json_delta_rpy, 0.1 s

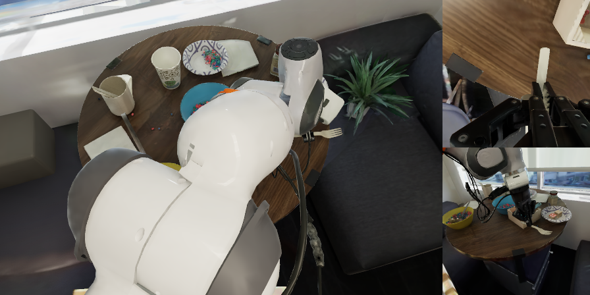R 493 -338 73, 2 -25 -97, 100 8 0, 9. Camera 51 -113 861, 45 1 -89, 1 -100 0

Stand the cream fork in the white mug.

{"arm": {"position": {"x": 1.5, "y": 5.9, "z": 11.2}, "rotation": {"roll": 1.9, "pitch": 0.8, "yaw": 0.6}, "grip": 0.00}}
